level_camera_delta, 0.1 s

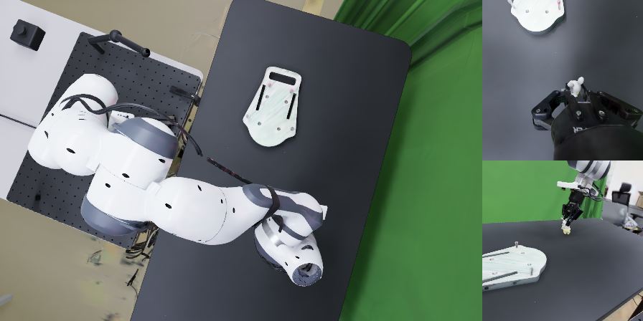R 158 1104 -84, 2 93 37, 97 6 -22, 31. Camera 1187, 0 100 7, 100 0 0

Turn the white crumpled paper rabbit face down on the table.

R495505502471506509469
